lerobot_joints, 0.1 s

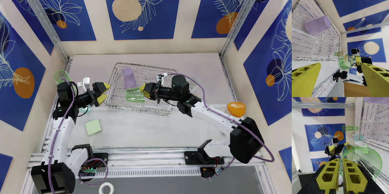R joints 37 73 47 18 -36 87, 259 14 280, 28 95 -13, -6 -11 -99, 5. L joints 6 53 41 -17 59 -50, 267 186 257, 54 -80 -26, -5 -34 94, 92. Camera -191 -7 950, 52 0 -85, -2 -100 -1
{"right_j1.pos": 37.3, "right_j2.pos": 73.2, "right_j3.pos": 46.6, "right_j4.pos": 17.7, "right_j5.pos": -36.0, "right_j6.pos": 86.9, "right_grip.pos": 5, "left_j1.pos": 6.4, "left_j2.pos": 52.5, "left_j3.pos": 40.6, "left_j4.pos": -16.8, "left_j5.pos": 58.9, "left_j6.pos": -50.4, "left_grip.pos": 99}

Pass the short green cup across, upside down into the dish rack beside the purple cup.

{"right_j1.pos": 37.2, "right_j2.pos": 74.1, "right_j3.pos": 46.9, "right_j4.pos": 21.5, "right_j5.pos": -36.6, "right_j6.pos": 86.3, "right_grip.pos": 0, "left_j1.pos": 1.2, "left_j2.pos": 53.9, "left_j3.pos": 30.4, "left_j4.pos": 15.3, "left_j5.pos": 64.4, "left_j6.pos": -78.1, "left_grip.pos": 100}
